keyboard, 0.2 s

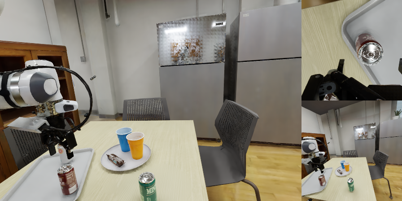R -359 315 530, 0 100 0, -93 0 36, 86. Camera 485, -2 24 97, 100 8 0

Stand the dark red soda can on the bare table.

> a2 f4 w1
